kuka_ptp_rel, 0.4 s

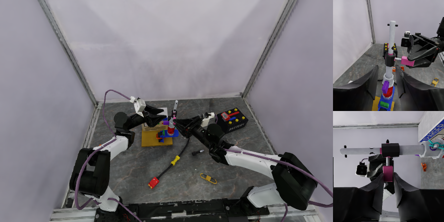R joints 38 82 41 42 -1 91, 332 2 283, 77 63 3, 0 4 -100, 19. L joints -12 94 52 66 57 -20, 375 71 304, 29 -93 23, -95 -30 0, 37. Camera -123 67 893, 65 -2 -76, -5 -100 -2

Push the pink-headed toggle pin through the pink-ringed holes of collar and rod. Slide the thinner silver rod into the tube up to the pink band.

R: PTP_REL {A1 -0.06, A2 0.15, A3 0.09, A4 0.05, A5 -0.06, A6 0.00}
R: GRIP(0.0)
L: PTP_REL {A1 -1.46, A2 2.67, A3 1.13, A4 -3.53, A5 0.15, A6 3.97}
L: GRIP(38.1)
